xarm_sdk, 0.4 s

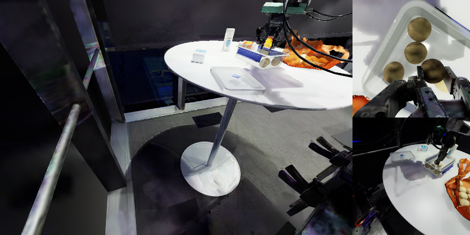R 667 -231 61, -2 2 -100, 94 35 -1, 33. Camera 300 522 226, 63 -44 -64, -54 -84 4
arm.set_servo_cartesian([667.0, -230.7, 61.4, -179.2, -1.5, 110.5])
arm.set_gripper_position(321)

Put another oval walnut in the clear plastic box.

arm.set_servo_cartesian([678.9, -235.3, 57.7, -179.7, 0.0, 109.0])
arm.set_gripper_position(0)
